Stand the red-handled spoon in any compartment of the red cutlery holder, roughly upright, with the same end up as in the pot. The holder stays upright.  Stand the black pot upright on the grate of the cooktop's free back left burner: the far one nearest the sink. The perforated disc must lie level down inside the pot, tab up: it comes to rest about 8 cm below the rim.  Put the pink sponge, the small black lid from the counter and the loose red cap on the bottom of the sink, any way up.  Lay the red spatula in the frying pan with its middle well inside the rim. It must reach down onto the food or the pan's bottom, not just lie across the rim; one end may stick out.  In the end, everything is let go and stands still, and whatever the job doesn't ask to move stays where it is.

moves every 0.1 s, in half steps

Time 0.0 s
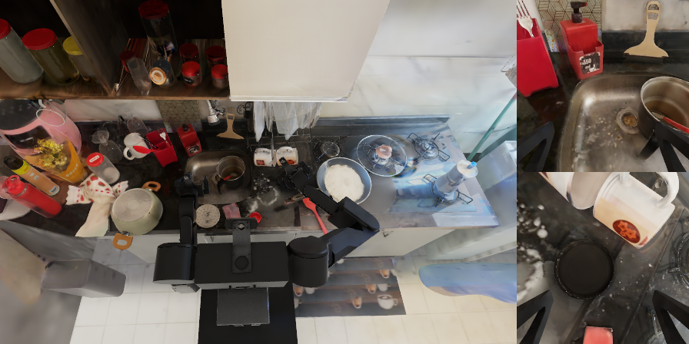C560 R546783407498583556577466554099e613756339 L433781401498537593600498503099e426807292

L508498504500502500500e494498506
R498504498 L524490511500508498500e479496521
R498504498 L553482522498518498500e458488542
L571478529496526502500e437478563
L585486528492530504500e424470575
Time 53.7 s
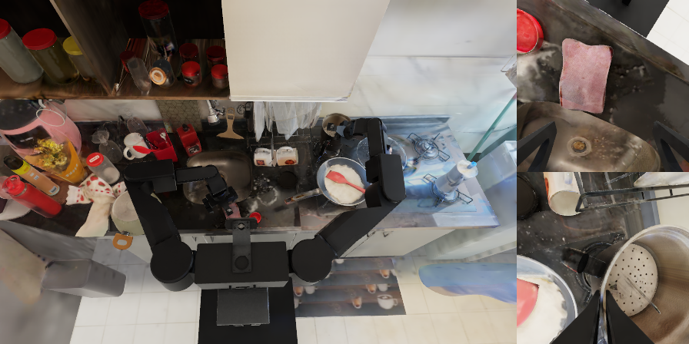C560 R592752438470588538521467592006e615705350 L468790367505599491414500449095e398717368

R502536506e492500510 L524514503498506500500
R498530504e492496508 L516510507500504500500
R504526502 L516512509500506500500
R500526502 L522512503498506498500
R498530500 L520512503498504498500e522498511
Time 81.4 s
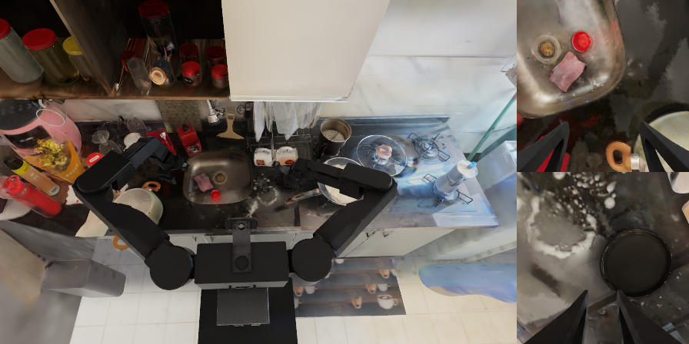C560 R541790400482598509546500589028e608707358 L416776397523597493471500404069e376694345

L502496498
L504498496
hold
hold
hold
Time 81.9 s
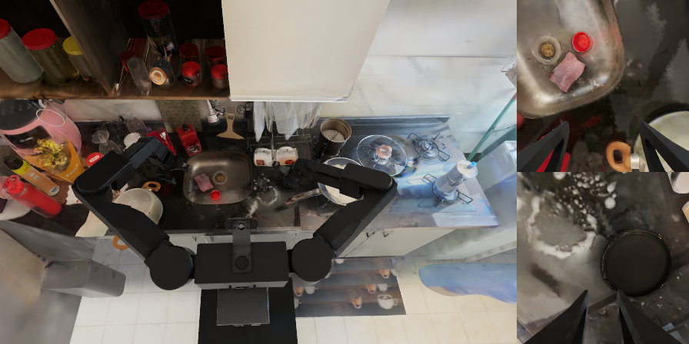C560 R540790399482598509546500589028e607707359 L416775397523597493470500404069e376694345

hold
R496528504
R492556510
R490564506
R502558510
R505536512e496528506
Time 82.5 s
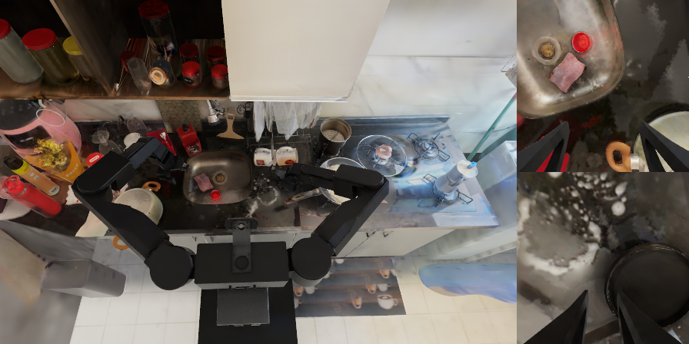C560 R537801400481598509544500590028e604713363 L416775397523597493470500404069e376694345

R508524510e500522502
R506514508
R505504514
R503502512
R504502508
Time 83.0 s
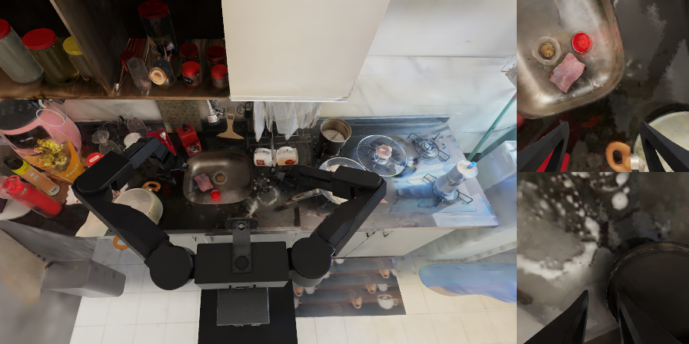C560 R537805400482598508545501589028e603716363 L416775397523597493470500404069e376694345

R506500508502504500471
R506498508502504500471
R506498506500502500485
R506500504
R506498506
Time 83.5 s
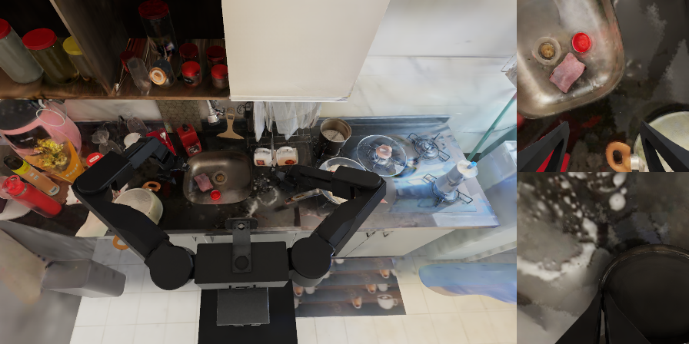C560 R537805400482598509545500589002e604715363 L416775397523597493470500404069e376694345

R506498504
R504476494
R503454484
R499436476
R497424480
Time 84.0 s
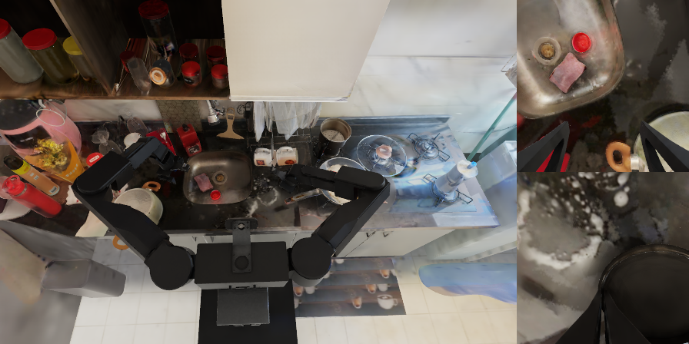C560 R538798398483598508546500589002e606713361 L416775397523597493470500404069e376694345

R497438484
R497452484
R499468486
R500476492
R500484496
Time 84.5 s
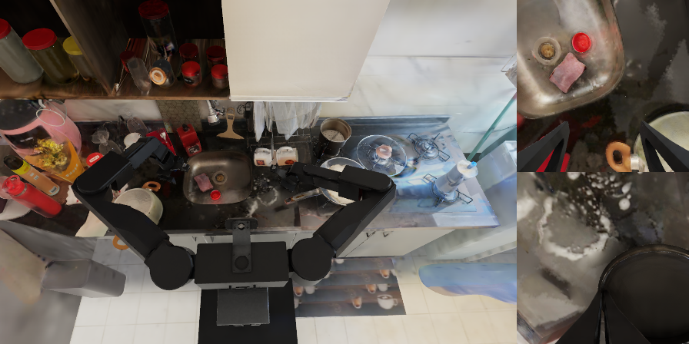C560 R538791395482598509545500589002e608709358 L416775397523597493470500404069e376694345

R500488498
R500488498
R500488498
R502490500
R500496500
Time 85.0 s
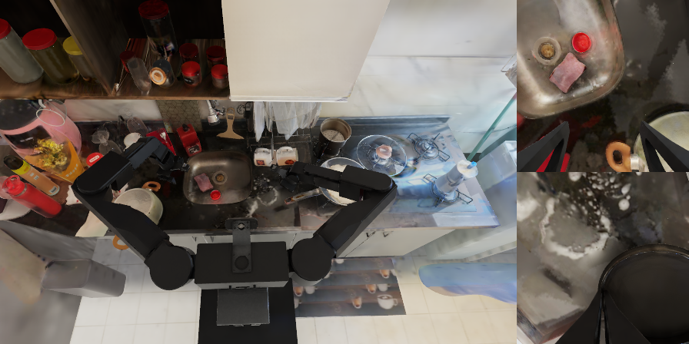C560 R538790395482598509546500589002e608709358 L416775397523597493470500404069e376694345

R500498500
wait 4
R470502497496500502498
R440506493492500502498
R418510492490496502498
R430510491492494504498
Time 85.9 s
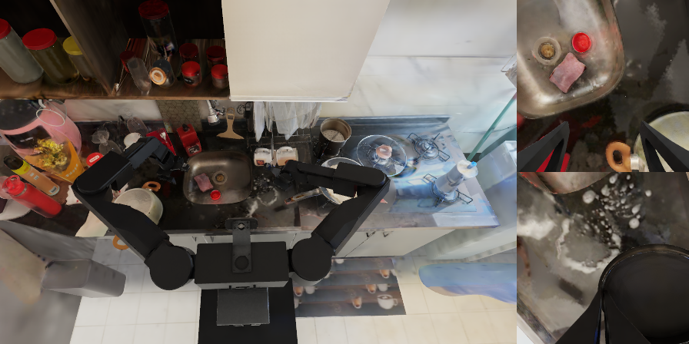C560 R528789394480598505546505589002e603709363 L416775397523597493470500404069e376694345

R440516493492498502498
R438518493490502502498
R420518494488498501498
R436516491492494502498e454530532
R444518501494498502498e459532528
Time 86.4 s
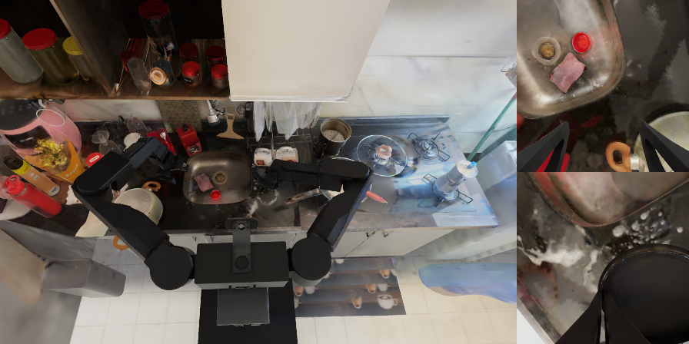C560 R514790392478598498545512589002e593712371 L416775397523597493470500404069e376694345

R436520505492502502498
R420518508490500502498
R434512501494496502498
R447516514496500500498
R443520523494502500498
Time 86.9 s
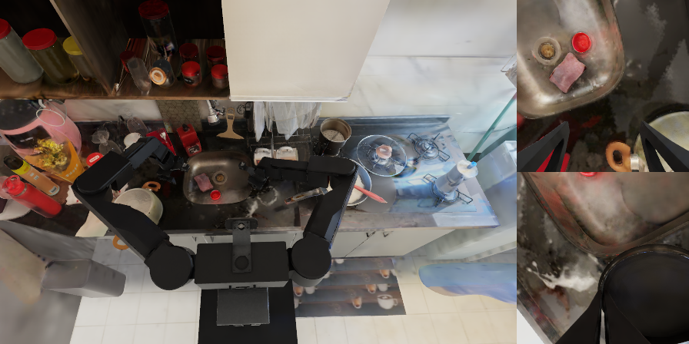C560 R500791395477597494546517587002e581716377 L416775397523597493470500404069e376694345

R425522531
R437516515
R447520522e451530516
R446526532e443536515
R436534543
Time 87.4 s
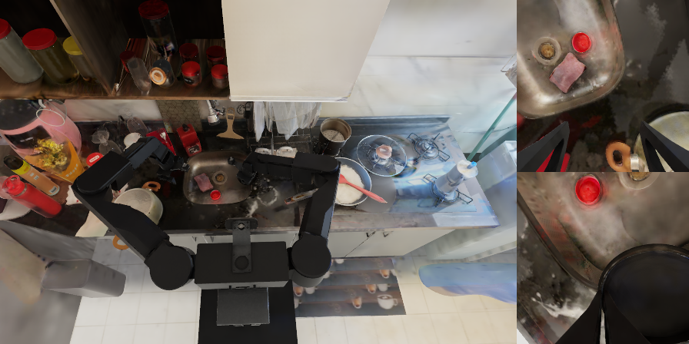C560 R486794401476597491546519587002e568720382 L416775397523597493470500404069e376694345

R447526528
R455536528
R457550530
R450564532
R457550516
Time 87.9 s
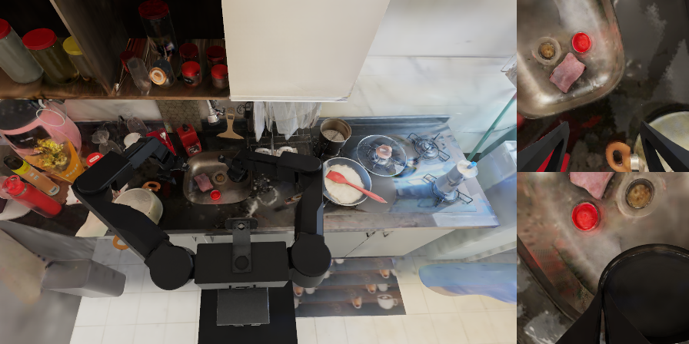C560 R475801408476597491546519587002e554726384 L416775397523597493470500404069e376694345

R467554516
R469566521
R463582520
R470564507
R480566507
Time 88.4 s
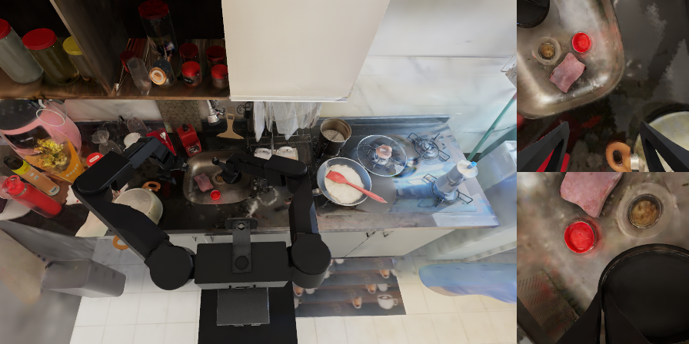C560 R467812411475596491546520587002e543733384 L416775397523597493470500404069e376694345

R487574511
R490576510e459554486
R492572494e467552484
R492560494
R496542500
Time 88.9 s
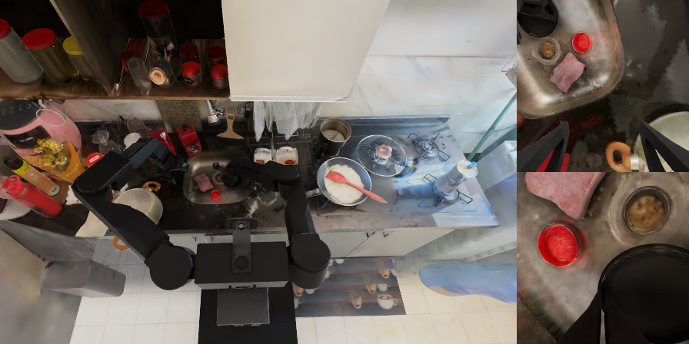C560 R466826414476597491546519587002e536742381 L416775397523597493470500404069e376694345

R496532500
R496526494
R494522492
R492516490500498500524
R492514490500498500524
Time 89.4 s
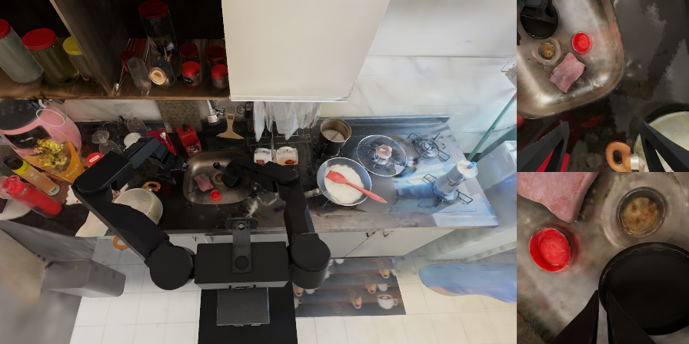C560 R466828415475597492547519586007e535743381 L416775397523597493470500404069e376694345

R494514490498498498518
R494512490
R494470492
R496426494
R490396494502494504500
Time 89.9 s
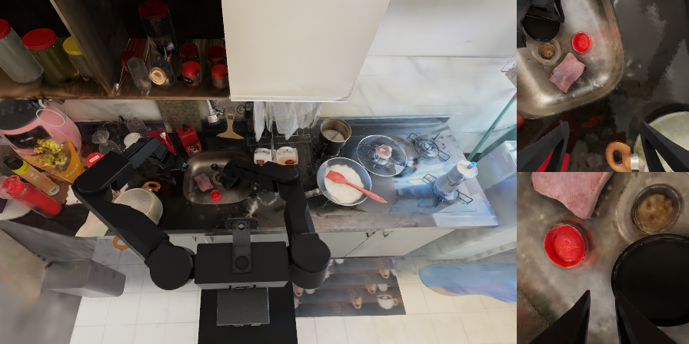C560 R465822411478597490546519587024e536741382 L416775397523597493470500404069e376694345

R498380510504498504500
R502388506e541452512
R498394498e536458508
R496422498
R500442502
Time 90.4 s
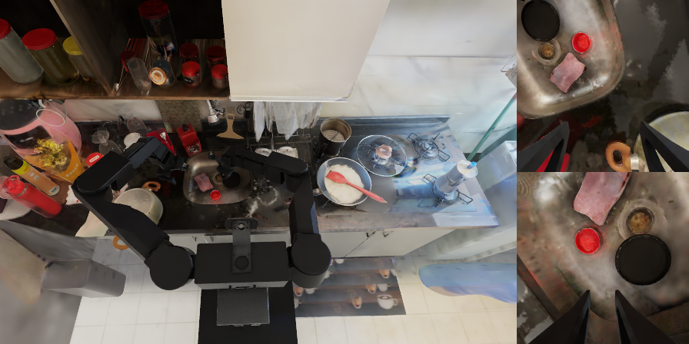C560 R464800412477597491546519587024e543730384 L416775397523597493470500404069e376694345

R504468500
R506480500
R506488504
R506488506
R506490506
R506490506
R506490506
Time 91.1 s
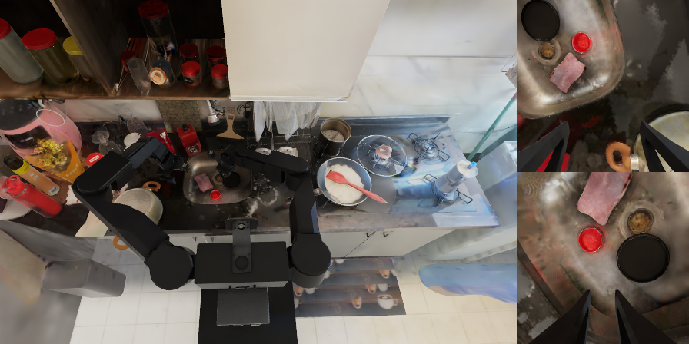C560 R464797412477597491545519587024e544729384 L416775397523597493470500404069e376694345

R506490506
R504492504
R502496500
hold
hold
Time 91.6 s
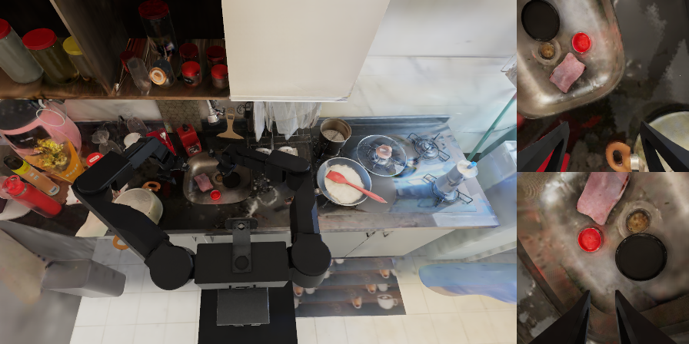C560 R465796412476597491546519587024e545728385 L416775397523597493470500404069e376694345

hold
hold
hold
hold
hold
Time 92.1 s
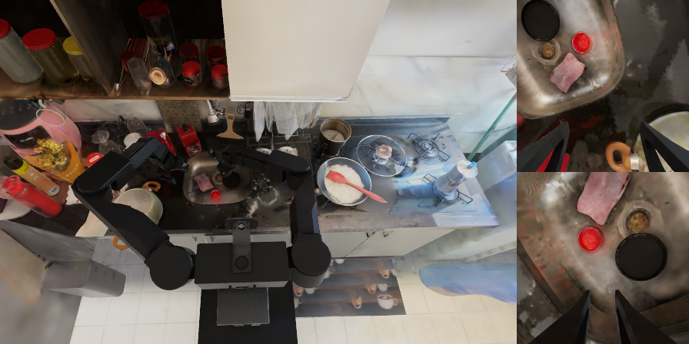C560 R465796412476597491546519587024e545728385 L416775397523597493470500404069e376694345

hold
hold
hold
hold
hold
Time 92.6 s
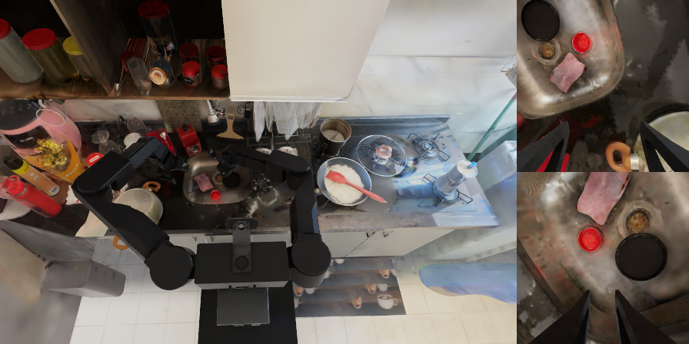C560 R465796412476597491546519587024e545728385 L416775397523597493470500404069e376694345

done
